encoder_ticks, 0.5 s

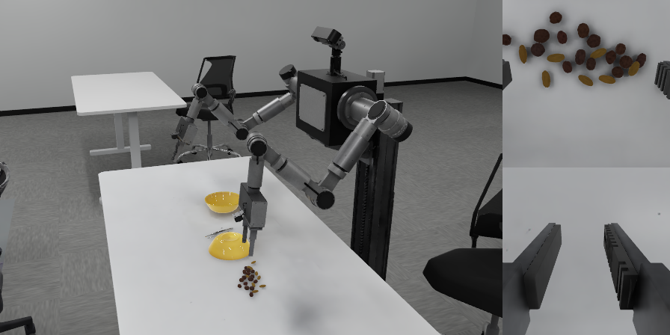R joints 145 -76 -89 -82 12 113 -3, 547 -388 153, 42 0 -91, -1 -100 0, 24. L joints -128 -89 102 -95 -9 125 -8, 489 399 123, 11 1 -99, -11 -99 -2, 80. Camera 940 1680 869, -32 -88 -34, -94 34 0
3701,1186,1040,1120,2188,3331,2011,24,596,1039,3206,972,1951,3470,1956,80

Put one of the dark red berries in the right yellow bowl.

3701,1186,1040,1120,2188,3331,2011,25,576,1043,3191,1090,1952,3401,1987,80
